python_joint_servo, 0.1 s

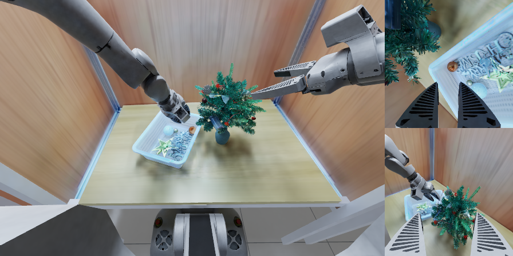R joints -98 -71 65 -143 89 -69 15, 291 -188 451, 63 52 -57, 71 -69 14, 119. L joints -53 18 156 -109 -28 17 -4, 470 73 174, 49 -24 -84, -50 71 -49, 48. Base. Head 0 45. Camera -114 27 679, 71 0 -71, 0 -100 -1
right.servo_j([-1.708, -1.238, 1.128, -2.502, 1.552, -1.199, 0.258])
right.gripper.move(0.119)
left.servo_j([-0.921, 0.311, 2.721, -1.907, -0.484, 0.292, -0.077])
left.gripper.move(0.048)
base.move(0.000, 0.000, 0.000)
head.move(-0.001, 0.779)

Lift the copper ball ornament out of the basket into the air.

left.servo_j([-0.866, 0.281, 2.736, -1.887, -0.439, 0.313, -0.032])
left.gripper.move(0.050)
head.move(0.000, 0.777)
